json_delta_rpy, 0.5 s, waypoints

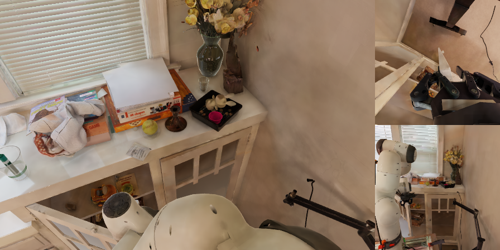R 448 -25 -135, -2 -1 -100, -31 95 0, 53. Camera 150 3 749, 54 -43 -72, -62 -79 0

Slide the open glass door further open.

{"arm": {"position": {"x": -25.1, "y": 93.5, "z": 9.0}, "rotation": {"roll": 0.4, "pitch": -1.3, "yaw": -5.9}}}
